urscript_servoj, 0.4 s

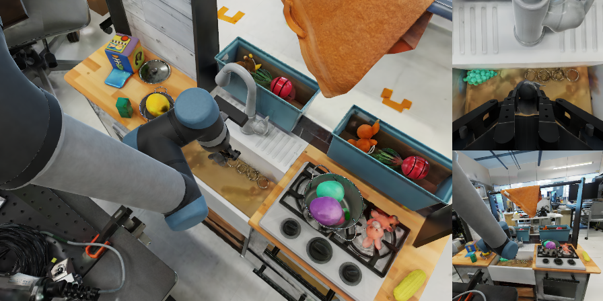R joints -205 -34 103 -172 -84 -24, 655 -130 11, 25 0 -97, 0 -100 0, 25. Camera 358 -390 772, 35 29 -89, 64 -77 0
servoj([-3.5776, -0.5852, 1.7922, -3.0049, -1.4683, -0.4268])
rq_move(179)

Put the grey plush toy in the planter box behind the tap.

servoj([-3.5488, -0.6445, 1.8738, -3.0882, -1.5713, -0.2919])
rq_move(255)
